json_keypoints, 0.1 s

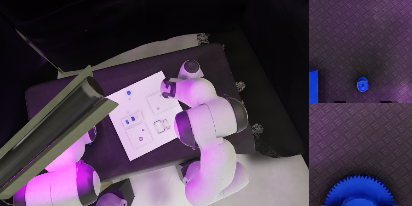R 493 -337 24, 0 1 -100, 13 -99 -1, 33. L 454 210 56, 0 0 -100, 13 -99 0, 28. Camera 194 -61 1257, 20 -7 -98, -32 -95 0
{"right": {"points": [492.0, -337.7, 143.7, 489.1, -310.6, 23.8, 496.0, -363.2, 23.5]}, "left": {"points": [453.9, 209.9, 176.2, 457.3, 185.8, 56.2, 451.1, 233.6, 56.1]}}

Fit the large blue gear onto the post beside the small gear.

{"right": {"points": [492.0, -337.4, 143.7, 491.3, -327.0, 23.7, 493.9, -346.8, 23.6]}, "left": {"points": [461.8, 210.6, 144.3, 464.6, 186.5, 24.3, 458.5, 234.5, 24.3]}}
